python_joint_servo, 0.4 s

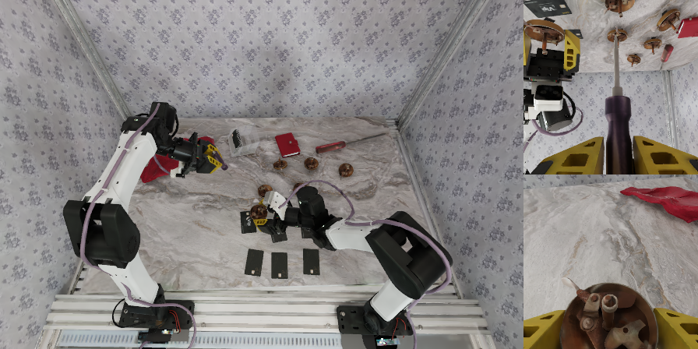R joints 36 99 36 37 -35 -17, 279 23 92, 25 90 -36, 97 -26 3, 53. L joints -5 103 98 -68 54 -108, 368 143 239, 10 -81 -58, 99 11 2, 17. Camera -82 12 868, 54 1 -84, 3 -100 1
right.servo_j([0.636, 1.721, 0.637, 0.640, -0.607, -0.299])
right.gripper.move(0.053)
left.servo_j([-0.091, 1.803, 1.702, -1.195, 0.935, -1.884])
left.gripper.move(0.017)

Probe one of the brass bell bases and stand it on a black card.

right.servo_j([0.706, 1.931, 0.692, 0.837, -0.484, -0.252])
right.gripper.move(0.041)
left.servo_j([-0.091, 1.757, 1.717, -1.217, 0.959, -1.881])
left.gripper.move(0.000)
